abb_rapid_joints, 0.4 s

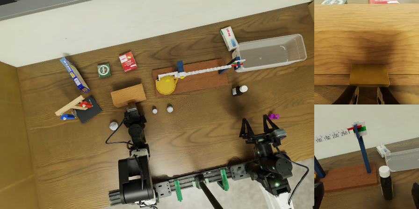R joints 5 1 2 -5 6 12, 244 -253 197, 100 -4 -8, -6 -97 -23, 95. L joints -3 117 28 65 -6 -3, 424 247 34, 91 5 -41, 6 -100 -1, 17. Camera 330 135 935, 9 -1 -100, -22 -97 -1
T_ROB_R: MoveAbsJ [4.8,0.6,2.0,-5.4,6.5,12.2], vmax, fine, tool0;
T_ROB_R: g_MoveTo 94.8;
T_ROB_L: MoveAbsJ [-3.3,117.3,28.0,65.3,-5.6,-3.0], vmax, fine, tool0;
T_ROB_L: g_MoveTo 17.4;

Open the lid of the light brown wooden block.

T_ROB_L: MoveAbsJ [-2.6,106.8,33.7,51.7,-5.0,-2.8], vmax, fine, tool0;
T_ROB_L: g_MoveTo 16.8;
